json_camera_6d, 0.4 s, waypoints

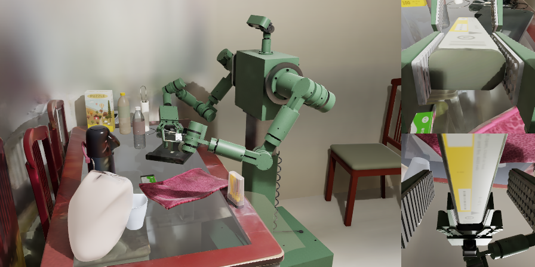R -146 37 1924, 12 78 -61, 97 4 25, 63. L -130 50 1859, -24 -3 97, 97 4 25, 39. Camera 878, 0 -94 -34
{"right": {"position": [-0.146, 0.037, 1.924], "rotation": [-0.220, 0.620, 0.753, 0.968, 0.044, 0.246], "gripper": 0.063}, "left": {"position": [-0.130, 0.050, 1.859], "rotation": [0.042, -0.999, -0.018, 0.969, 0.036, 0.245], "gripper": 0.039}}

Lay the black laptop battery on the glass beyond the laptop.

{"right": {"position": [-0.146, 0.036, 1.924], "rotation": [-0.213, 0.622, 0.754, 0.969, 0.036, 0.244], "gripper": 0.050}, "left": {"position": [-0.130, 0.050, 1.859], "rotation": [0.043, -0.999, -0.019, 0.969, 0.037, 0.245], "gripper": 0.000}}
